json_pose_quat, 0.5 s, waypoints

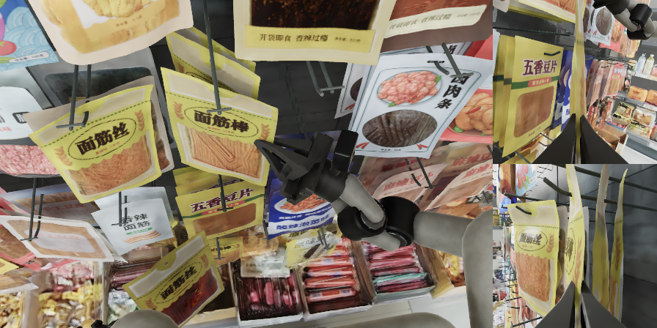R 342 3 1155, 51 78 36, 84 -54 0, 4. L 186 227 895, 53 -81 25, -85 -49 20, 3. Camera 19 85 1689, 48 -9 -87, -18 -98 0
{"right": {"position": [0.342, 0.003, 1.155], "rotation": [0.395, -0.498, -0.270, -0.723], "gripper": 0.004}, "left": {"position": [0.186, 0.227, 0.895], "rotation": [0.447, 0.564, -0.235, 0.653], "gripper": 0.003}}

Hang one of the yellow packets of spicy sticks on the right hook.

{"right": {"position": [0.282, 0.007, 1.191], "rotation": [0.465, -0.677, -0.145, -0.551], "gripper": 0.000}, "left": {"position": [0.186, 0.227, 0.894], "gripper": 0.000}}
